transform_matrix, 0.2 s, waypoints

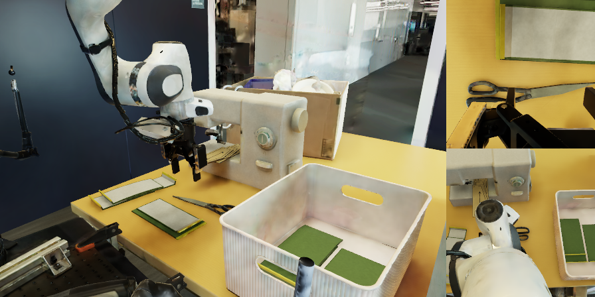R 551 121 122, 11 1 -99, -15 99 0, 75. Camera 73 -566 493, 63 70 -33, 75 -66 0
matrix: -0.982 -0.153 0.108 0.551 -0.153 0.988 0.014 0.121 -0.109 -0.002 -0.994 0.122; gripper: 0.075

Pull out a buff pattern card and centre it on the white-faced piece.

matrix: -0.970 -0.152 0.191 0.577 -0.150 0.988 0.028 0.154 -0.193 -0.002 -0.981 0.140; gripper: 0.076
